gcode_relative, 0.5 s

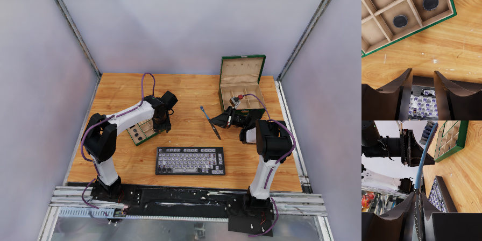R 354 -115 134, 21 98 3, 29 -4 -96, 9. L 302 121 76, 25 6 -97, 28 -96 2, 29. Camera -146 -47 954, 50 9 -86, 13 -99 -3

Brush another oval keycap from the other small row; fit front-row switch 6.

T1 G91 G1 X0.0 Y0.0 Z0.0 A0.0 B0.0 C0.0 S0.0
T2 G91 G1 X22.0 Y25.5 Z-6.5 A-0.2 B0.5 C13.2 S28.1
